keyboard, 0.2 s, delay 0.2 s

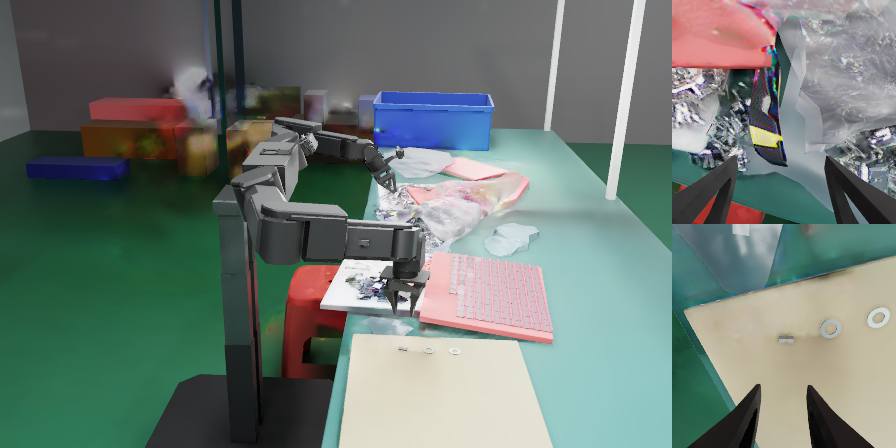R 153 691 1326, 0 100 0, 94 0 -33, 35. L 197 681 2250, 53 84 11, 18 2 -98, 67. Base. Camera 811, 0 34 94, 100 0 0

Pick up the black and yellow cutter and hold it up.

L> d3 f9 w5 k1 q2
